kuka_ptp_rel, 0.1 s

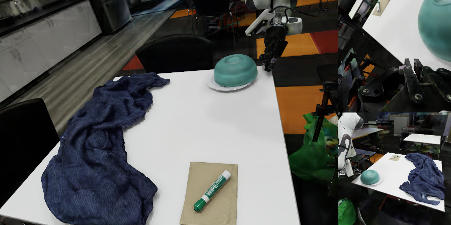R joints -18 60 -45 -104 67 73 53, 352 -255 47, 19 88 -44, 54 -47 -70, 14. Camera 433 530 465, 34 -74 -59, -94 -26 -22

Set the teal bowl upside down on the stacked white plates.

PTP_REL {A1 -0.06, A2 -0.05, A3 0.09, A4 -0.02, A5 -0.05, A6 0.08, A7 0.00}
GRIP(14.4)
